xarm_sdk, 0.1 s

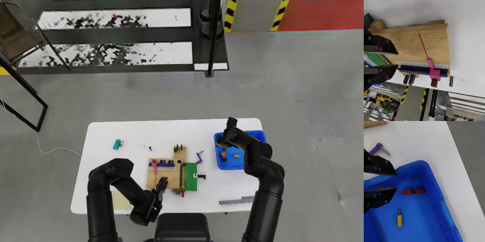R 576 -232 104, 22 -1 -98, -34 -94 -7, 27. L 376 97 79, 79 -27 -56, 59 4 81, 22. Camera 55 -30 1339, 49 2 -87, 1 -100 -2
right.set_servo_cartesian([576.5, -232.2, 104.4, -175.9, -12.1, -20.6])
right.set_gripper_position(223)
left.set_servo_cartesian([376.2, 96.5, 79.2, 124.6, 11.0, 78.5])
left.set_gripper_position(176)

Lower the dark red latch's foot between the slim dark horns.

right.set_servo_cartesian([581.8, -267.4, 90.9, -179.9, -15.2, -16.5])
right.set_gripper_position(226)
left.set_servo_cartesian([376.0, 96.5, 79.1, 124.6, 11.0, 78.5])
left.set_gripper_position(183)
